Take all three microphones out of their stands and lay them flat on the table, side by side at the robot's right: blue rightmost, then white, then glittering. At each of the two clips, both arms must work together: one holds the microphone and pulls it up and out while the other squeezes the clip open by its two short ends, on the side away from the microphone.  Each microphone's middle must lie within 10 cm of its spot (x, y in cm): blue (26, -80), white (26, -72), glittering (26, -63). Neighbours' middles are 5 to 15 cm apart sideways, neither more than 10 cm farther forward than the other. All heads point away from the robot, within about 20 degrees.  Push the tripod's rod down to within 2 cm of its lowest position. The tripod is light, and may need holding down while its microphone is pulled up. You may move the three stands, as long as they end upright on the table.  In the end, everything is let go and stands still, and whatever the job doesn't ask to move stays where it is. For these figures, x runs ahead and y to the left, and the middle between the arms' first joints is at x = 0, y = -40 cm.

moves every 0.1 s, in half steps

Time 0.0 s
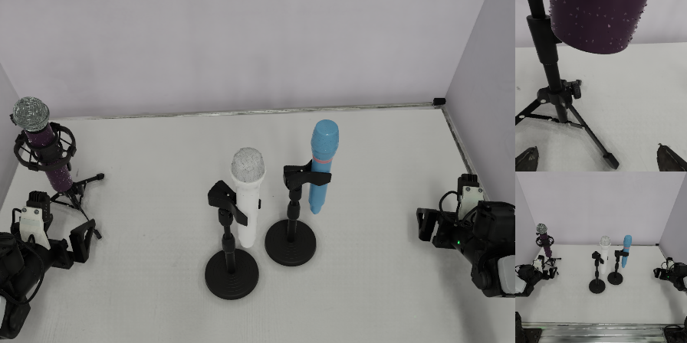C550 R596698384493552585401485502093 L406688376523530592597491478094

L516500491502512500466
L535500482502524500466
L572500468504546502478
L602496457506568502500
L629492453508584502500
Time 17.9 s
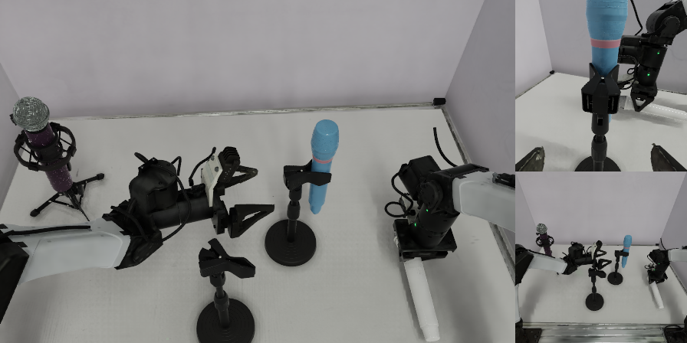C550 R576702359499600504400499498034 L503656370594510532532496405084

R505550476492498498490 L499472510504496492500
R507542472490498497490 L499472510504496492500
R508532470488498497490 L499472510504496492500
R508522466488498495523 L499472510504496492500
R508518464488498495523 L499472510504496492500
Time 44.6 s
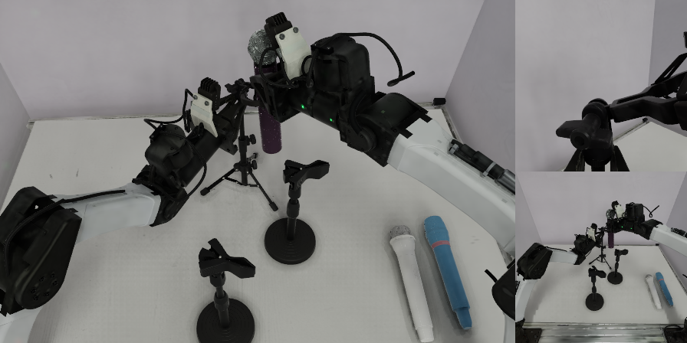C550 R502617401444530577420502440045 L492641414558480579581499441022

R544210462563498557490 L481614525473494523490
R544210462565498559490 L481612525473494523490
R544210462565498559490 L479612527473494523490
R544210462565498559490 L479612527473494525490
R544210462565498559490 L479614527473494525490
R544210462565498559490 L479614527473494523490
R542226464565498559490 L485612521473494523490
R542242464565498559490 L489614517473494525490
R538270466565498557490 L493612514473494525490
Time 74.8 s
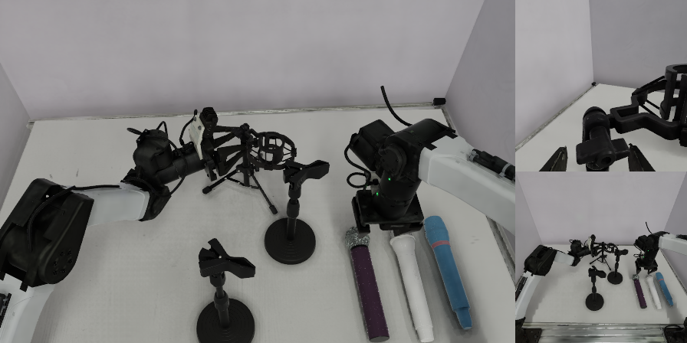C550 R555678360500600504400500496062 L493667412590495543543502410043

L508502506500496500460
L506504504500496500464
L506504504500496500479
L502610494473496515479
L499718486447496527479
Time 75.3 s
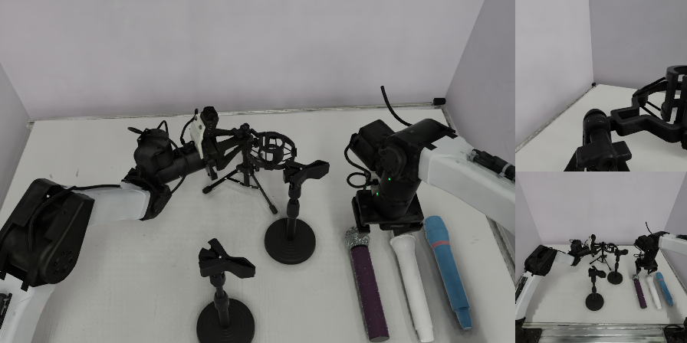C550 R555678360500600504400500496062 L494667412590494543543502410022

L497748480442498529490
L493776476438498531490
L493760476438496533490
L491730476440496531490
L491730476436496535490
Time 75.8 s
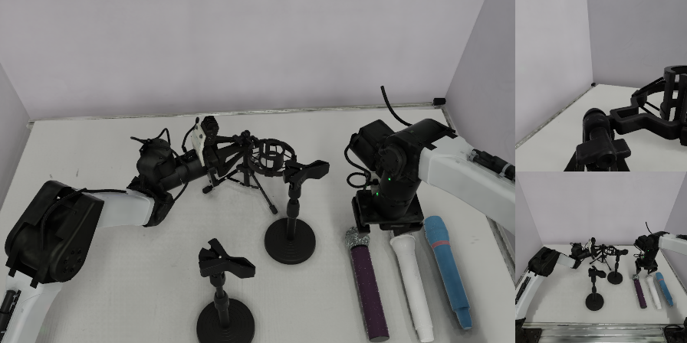C550 R555678360500600504400500496062 L494672412590491542542503409022

L491730476436496535490
L491730476436496535490
L491730476436496535490
L497612490467494518490
L504494502498494504490
L504498504496494504529
L504504504494494504529
L504508504494494506526
L502496502498494502500
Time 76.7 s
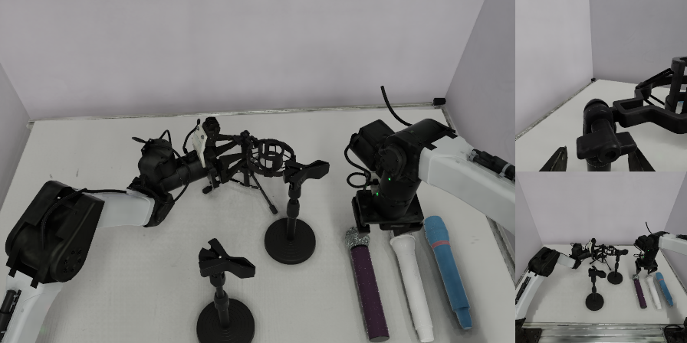C550 R555678360500600504400500496062 L494675413590495543543501410049

L502490500
L502488500
L502486500
L485488489
L467490480
L438492467
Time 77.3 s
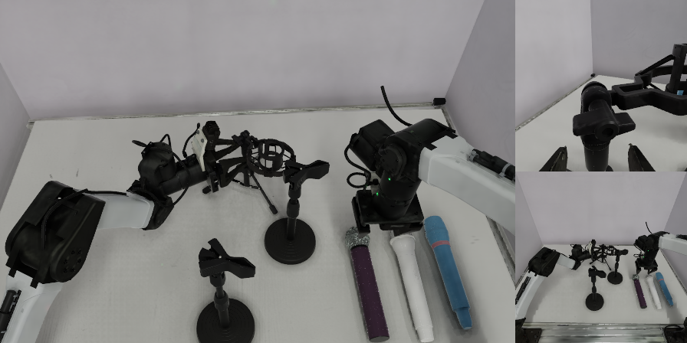C550 R555678360500600504400500496062 L493679411590498543543498410049

L418478456506496498500
L408448461514496495500
L412426467520498493500
L441424477520500491500
L471436478516502493500
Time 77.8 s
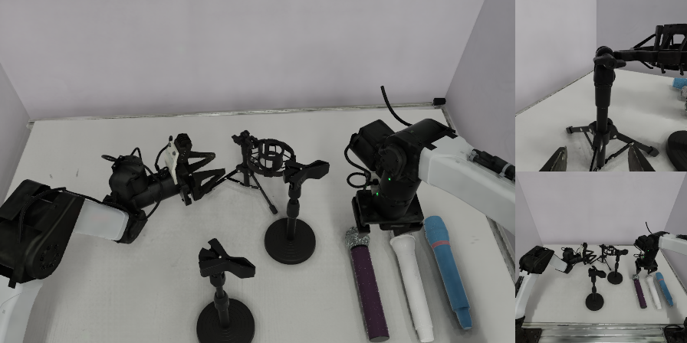C550 R555678360500600504400500496062 L479680406589499546546498411049

L491450482514502495500
L495458484510502497500
L495460486508500496500
L495460486508500496500
L495460486508500496500
L495460488508500496500
L495460488508500496500
L495460488508500496500
L495460488508500496500
L495460488508500496500
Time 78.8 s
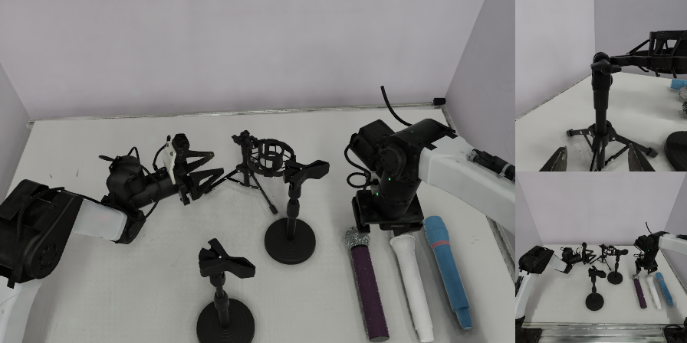C550 R555678360500600504400500496062 L479679405589497545545499411049

L495460488508500496500
L497462490508500496500
L498470494506500498500
L500486498
L500502498
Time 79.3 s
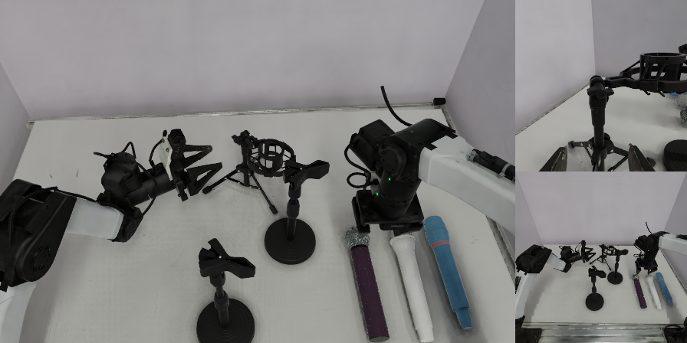C550 R555678360500600504400500496062 L478673404589494544545502410049

L500510498
L498510498
L498510500
L500508500
L500508500
L500508500
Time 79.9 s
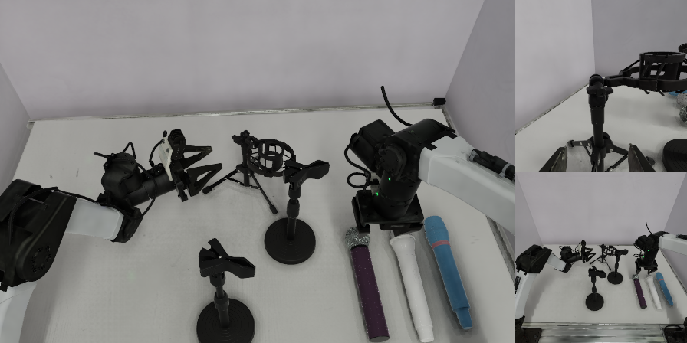C550 R555678360500600504400500496062 L478673404589494544544502410049

L500508500
L500508500
L500508500
L500506500
L500506500
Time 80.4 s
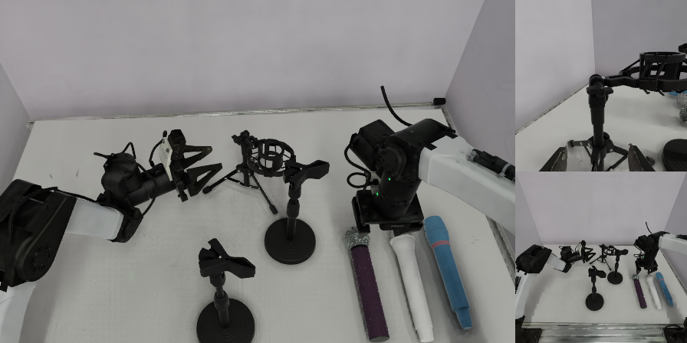C550 R555678360500600504400500496062 L478673404589494544544502410049

L498506500
L498506500
L500506500
L500506500
L500504500
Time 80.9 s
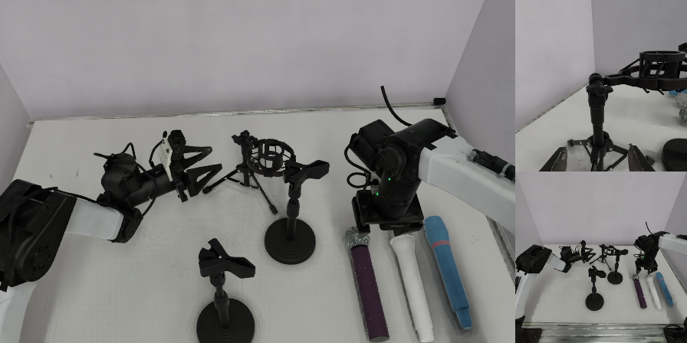C550 R555678360500600504400500496062 L478674404589494544544502410049

L500504502
L500504502
done
